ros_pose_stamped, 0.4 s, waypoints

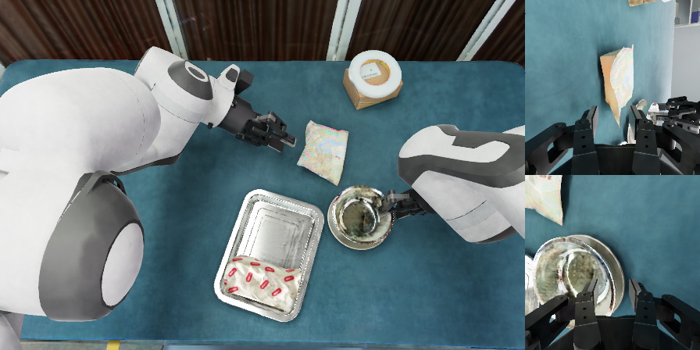R 429 -284 49, 0 34 -94, 0 -94 -34, 36. L 582 -53 66, -21 -79 -57, -14 -56 82, 37. Camera 198 -21 831, 37 1 -93, 0 -100 -1
right_pose: {position: {x: 0.4290, y: -0.2837, z: 0.0494}, orientation: {x: -0.985, y: -0.002, z: -0.001, w: 0.175}}
right_gripper: {position: 0.0365}
left_pose: {position: {x: 0.5818, y: -0.0534, z: 0.0661}, orientation: {x: 0.880, y: -0.113, z: -0.059, w: 0.458}}
left_gripper: {position: 0.0369}

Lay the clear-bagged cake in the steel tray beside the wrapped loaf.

right_pose: {position: {x: 0.4252, y: -0.2974, z: 0.0950}, orientation: {x: -0.985, y: -0.003, z: 0.005, w: 0.174}}
right_gripper: {position: 0.0362}
left_pose: {position: {x: 0.5806, y: -0.0541, z: 0.0675}, orientation: {x: 0.881, y: -0.115, z: -0.061, w: 0.455}}
